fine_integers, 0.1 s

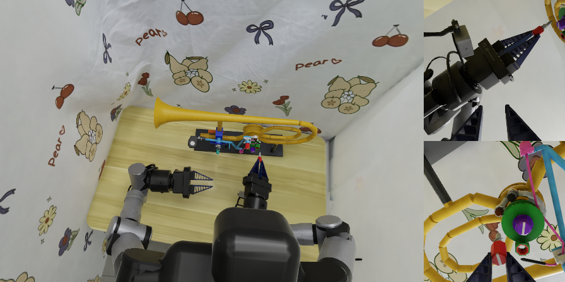R 448 -116 177, 99 -8 -15, 14 88 45, 15. L 350 70 167, 5 -100 0, 89 4 45, 24. Camera 20 56 1292, 41 2 -91, 7 -100 1
44780,-11642,17692,4695,16653,2879,1511,35038,7015,16703,13669,8905,-8279,2445

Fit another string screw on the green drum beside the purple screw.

44161,-10654,19760,2814,15883,2364,0,35034,7013,16696,13672,8918,-8283,2468
